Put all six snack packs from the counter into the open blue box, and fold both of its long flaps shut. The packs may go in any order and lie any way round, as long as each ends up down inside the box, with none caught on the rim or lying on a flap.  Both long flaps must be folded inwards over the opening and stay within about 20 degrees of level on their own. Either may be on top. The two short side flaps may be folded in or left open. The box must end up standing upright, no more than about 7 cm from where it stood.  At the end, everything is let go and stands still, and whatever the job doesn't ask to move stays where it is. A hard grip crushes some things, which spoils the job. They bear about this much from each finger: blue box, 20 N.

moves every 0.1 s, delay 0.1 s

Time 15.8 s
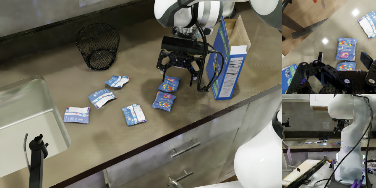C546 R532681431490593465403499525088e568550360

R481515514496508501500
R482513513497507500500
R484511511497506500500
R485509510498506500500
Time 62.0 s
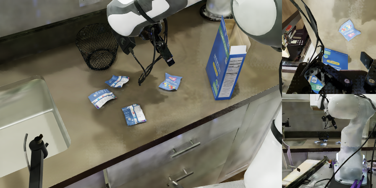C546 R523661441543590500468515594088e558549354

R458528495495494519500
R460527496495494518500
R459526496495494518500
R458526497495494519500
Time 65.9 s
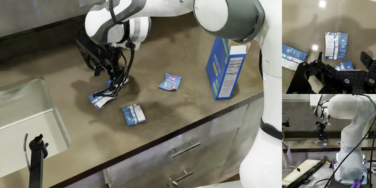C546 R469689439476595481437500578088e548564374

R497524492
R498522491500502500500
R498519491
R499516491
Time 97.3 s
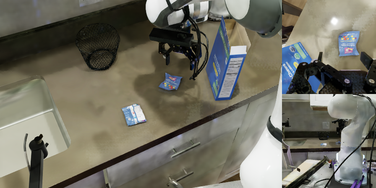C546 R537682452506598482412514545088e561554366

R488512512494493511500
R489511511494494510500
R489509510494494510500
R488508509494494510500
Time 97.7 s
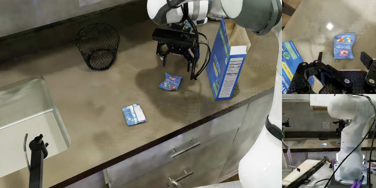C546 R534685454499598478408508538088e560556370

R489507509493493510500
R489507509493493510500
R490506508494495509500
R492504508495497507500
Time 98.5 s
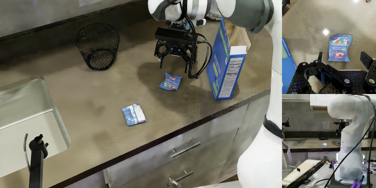C546 R532688455493596472405502532088e560560375

R497500505498499503500
R498501504
R499502502
R499501501
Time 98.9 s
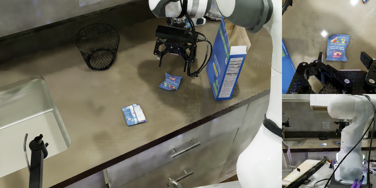C546 R531688456491595471405500531088e561561376

hold
hold
hold
hold
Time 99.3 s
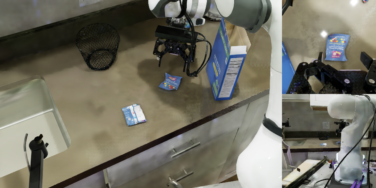C546 R531688457490595470405500531088e561561377

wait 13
R501500498
R501501498
R501501498
hold
hold
hold
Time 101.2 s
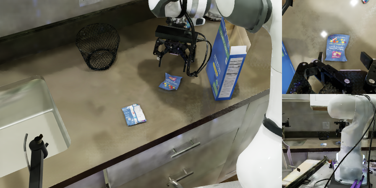C546 R531688456490595470405500531088e561561377

hold
R500511498500502500500
R500521497500504500500
R500521497501504500500
R498525499501504500500
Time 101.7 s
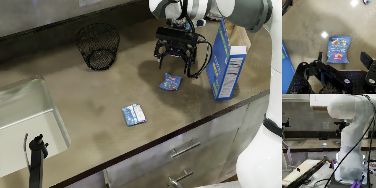C546 R532690454491595469405501532088e561561377

R497526501501504500500
R495527503501505500500
R495525504502505501500
R494523506502504501500
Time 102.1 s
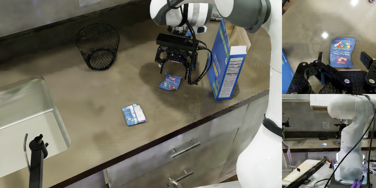C546 R533694453490595469406501534088e561562377

R494520506502503501500
R494519507
R494518507
R494518507
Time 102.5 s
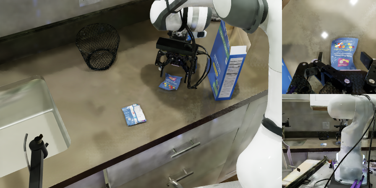C546 R533698452490595470406501535088e560563378

R494517507501501501489
R494516507501501501489
R493514508501501501483
R493512509502501501493
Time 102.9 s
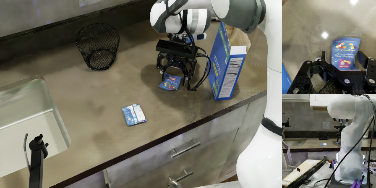C546 R533700452490595470407502536076e560563379

R493510509502501501460
R494510508501501501460
R495511507501501501460
R495511507501501501460
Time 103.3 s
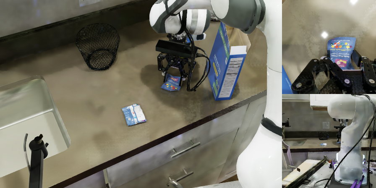C546 R532700452490595470407501536056e560564379

R495511507501501501460
R495510507501501501460
R495510507501501501460
R495510507
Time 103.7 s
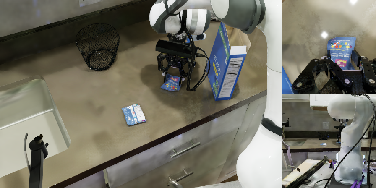C546 R532700452489595470407501536055e559563379

R495510507
R496510507
R496510507
R496510507
R496510507
R496510507
R496510507
R496510507
R496510507
R496510507
R496510507
R499496508504504496490
R502482509508507491490
R507468510512510486490
R513455506514511482490
R518446502515512481490
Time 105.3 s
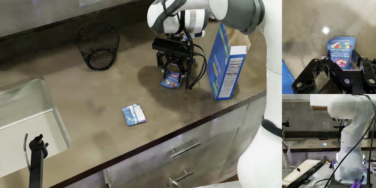C546 R533696456497598479410507544055e558561376

R522442499515513481490
R524443498515513481490
R526445498515513481490
R526446497514513481490
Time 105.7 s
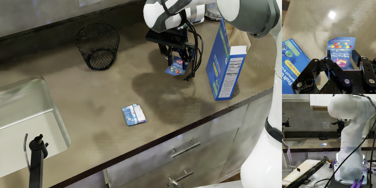C546 R538680459515599493419516557055e559554366

R527446496514514481490
R527445497514514481490
R528444497514514481490
R528444498514514480490
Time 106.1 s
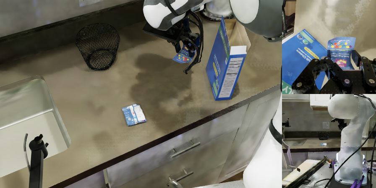C546 R544666460533594504431521570055e561550358

R528443499514514480490
R528442501514513480490
R527441503515513480490
R528441504515513480490
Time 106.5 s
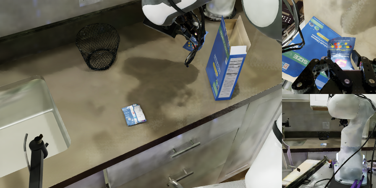C546 R550653459549587510443522579055e563548353

R528441504516514480490
R529442503516514480490
R530444503516513480490
R531448502515513481490
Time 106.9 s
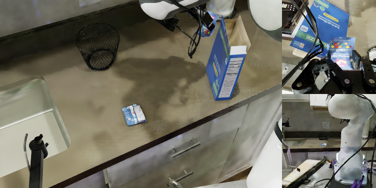C546 R558638460566574514459519589055e564547350

R531451501515512481490
R533456499515512481490
R535459498515512481490
R536467497514512482490
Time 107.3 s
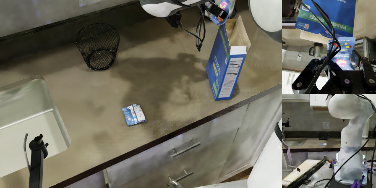C546 R569626460581557515475511596055e564547350

R537473497513511483490
R532490498511509486490
R529506498509507488490
R521519499506505491490
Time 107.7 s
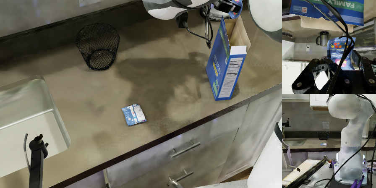C546 R576621459588546513484503599055e564547351

R514523500503503493490
R508521502502501495490
R505513505502500497490
R504510506
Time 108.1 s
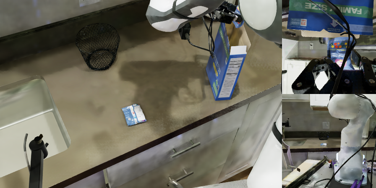C546 R580630457591540510489501599055e561548353

R504508507
R504508506
R504508506
R504509506
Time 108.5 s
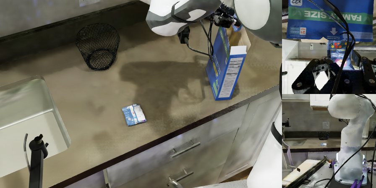C546 R579632458591540510489500599055e560549355

R504509506
R504509506
R504506506
R504503506
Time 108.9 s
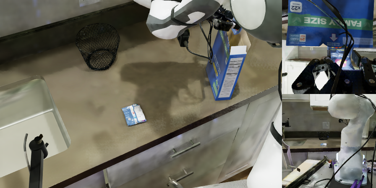C546 R579635458591540510489500599055e560550356

R504501506
R504499505
R504499505
R502499503
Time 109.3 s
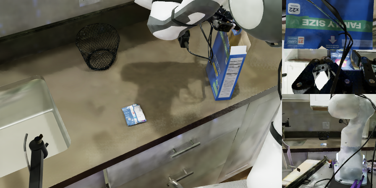C546 R580636458591540511489500599055e559550356

hold
hold
hold
hold
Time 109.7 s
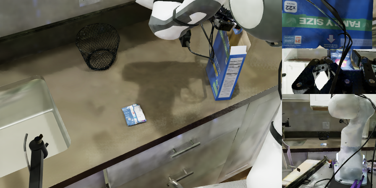C546 R581635459591539511488500599055e559550356

hold
hold
hold
hold
R501499500499500499533
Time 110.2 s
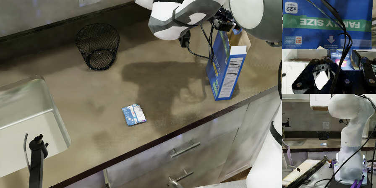C546 R580636459591539511488500599055e559550356

R501499500499500499533
R500499500499500500533
R500499500499500500526
R500499500499500500516
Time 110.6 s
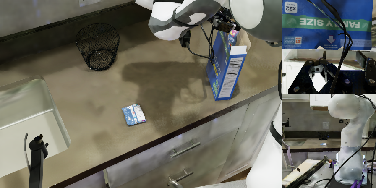C546 R581636459591539511488500599077e559550356

R500499500499500500507
hold
hold
hold
